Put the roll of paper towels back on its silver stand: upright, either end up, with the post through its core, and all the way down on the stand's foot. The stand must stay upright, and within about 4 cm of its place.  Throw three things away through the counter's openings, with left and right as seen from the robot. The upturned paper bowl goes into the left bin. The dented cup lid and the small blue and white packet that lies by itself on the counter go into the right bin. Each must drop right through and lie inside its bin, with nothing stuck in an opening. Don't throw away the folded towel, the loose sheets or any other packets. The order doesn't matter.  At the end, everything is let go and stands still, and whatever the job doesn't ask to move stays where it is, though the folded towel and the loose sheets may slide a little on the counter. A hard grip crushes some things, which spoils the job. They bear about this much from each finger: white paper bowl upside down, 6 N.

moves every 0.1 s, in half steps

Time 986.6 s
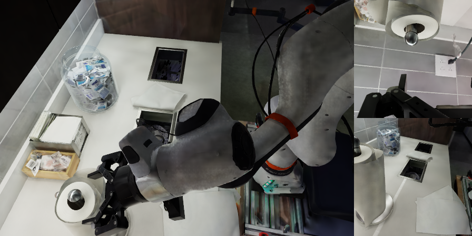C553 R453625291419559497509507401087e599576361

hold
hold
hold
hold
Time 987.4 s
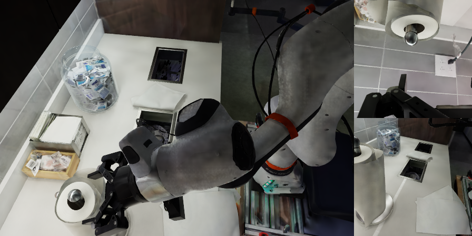C553 R453625291419559497509507401087e599576361

hold
hold
hold
hold
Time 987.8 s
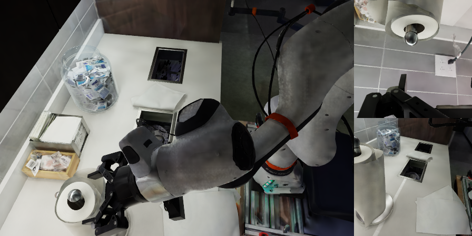C553 R453625291419559497509507401087e599576361

done
